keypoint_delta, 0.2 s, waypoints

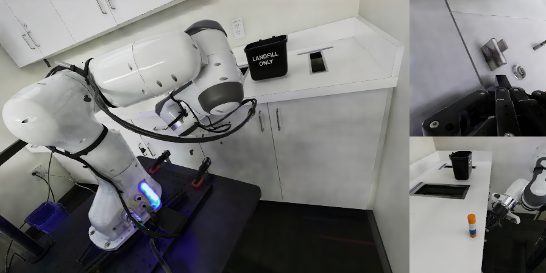R -255 463 979, -42 49 76, -89 -39 -24, 0. Camera 374, -16 51 84, 95 30 0

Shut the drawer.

R500501491506501502498497500
